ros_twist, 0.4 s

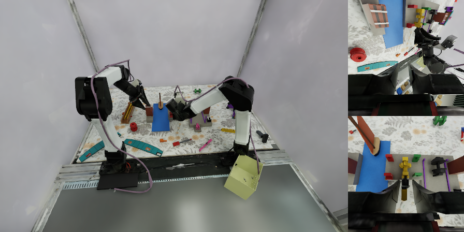R 315 -21 67, 88 -5 -48, -1 -100 7, 37. L 276 176 182, 10 -61 -78, 4 -78 62, 32. Camera -381 67 707, 73 -6 -69, -8 -100 0

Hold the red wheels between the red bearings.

right_twist: {linear: {x: 0.002, y: -0.007, z: 0.085}, angular: {x: 0.00, y: 0.00, z: 0.00}}
right_gripper: {position: 0.037}
left_twist: {linear: {x: -0.020, y: 0.068, z: -0.066}, angular: {x: 0.39, y: -0.36, z: -0.43}}
left_gripper: {position: 0.056}
